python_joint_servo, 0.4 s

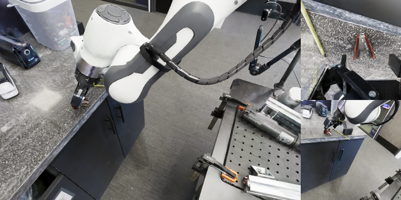R joints -3 56 15 -86 -19 170 -2, 804 155 57, 45 17 -87, -36 93 0, 69. Camera 400 382 535, 30 -54 -79, -87 -49 0
arm.servo_j([-0.054, 0.974, 0.257, -1.497, -0.326, 2.966, -0.043])
arm.gripper.move(0.069)

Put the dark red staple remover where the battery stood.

arm.servo_j([-0.084, 1.095, 0.313, -1.364, -0.333, 2.946, -0.154])
arm.gripper.move(0.070)
